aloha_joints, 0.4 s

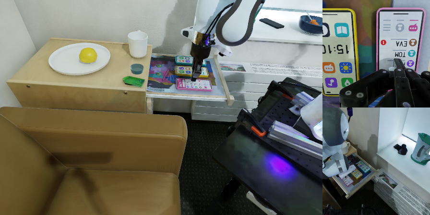R joints -8 32 9 -139 -28 170 -16, 452 54 4, -1 1 -100, -66 75 1, 0. Camera 99 624 490, 47 -51 -72, -69 -72 6
[-0.144, 0.563, 0.162, -2.432, -0.482, 2.968, -0.283, 0.00]

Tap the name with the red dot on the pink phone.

[-0.187, 0.508, 0.180, -2.494, -0.483, 2.967, -0.318, 0.00]
